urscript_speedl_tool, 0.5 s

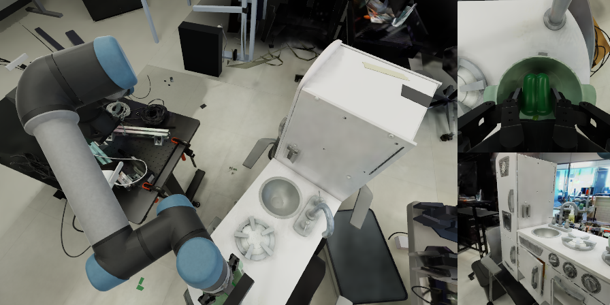R -12 710 8, 14 98 -11, -63 1 -78, 37. Camera 802, 0 86 52, 100 0 0

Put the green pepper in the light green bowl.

speedl(in_tool([0.000, -0.001, 0.003, 0.00, 0.00, 0.00]), a=5)
rq_move(255)
